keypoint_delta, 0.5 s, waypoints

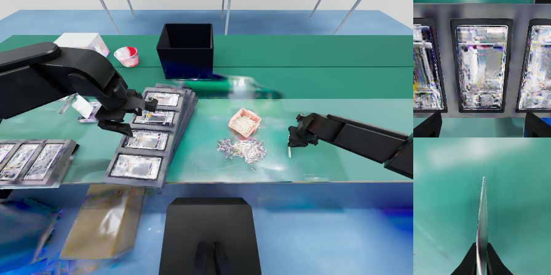R 389 534 265, -1 100 -1, 97 1 -26, 8. L -226 329 237, 0 100 0, -9 0 -100, 76. Base. Camera 573, 0 87 49, 100 0 0

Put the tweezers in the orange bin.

R495475504508500494496499498 L500500500500500504500500495 B500500500
